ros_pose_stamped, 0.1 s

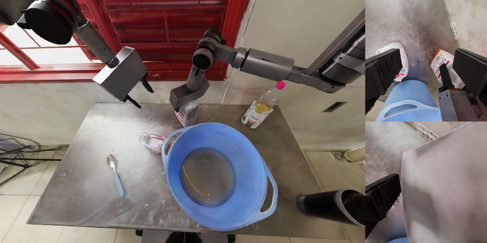R 682 25 124, 28 19 -94, 56 -83 0, 72. L 637 183 221, 14 -20 -97, 83 -51 23, 72. Base. Head 3 57. Camera 298 1 579, 54 4 -84, 5 -100 -2
right_pose: {position: {x: 0.6819, y: 0.0248, z: 0.1241}, orientation: {x: -0.942, y: -0.289, z: -0.165, w: 0.049}}
right_gripper: {position: 0.0720}
left_pose: {position: {x: 0.6370, y: 0.1831, z: 0.2212}, orientation: {x: 0.869, y: 0.479, z: 0.013, w: 0.125}}
left_gripper: {position: 0.0716}
base: {forward: 0.0000, left: 0.0000, turn_left: 0.000}
head: {pan: 0.049, tilt: 1.002}

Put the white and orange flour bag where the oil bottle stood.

left_pose: {position: {x: 0.6369, y: 0.1831, z: 0.2212}, orientation: {x: 0.869, y: 0.478, z: 0.012, w: 0.125}}
left_gripper: {position: 0.0720}
base: {forward: 0.0000, left: 0.0000, turn_left: 0.001}
head: {pan: 0.050, tilt: 1.000}
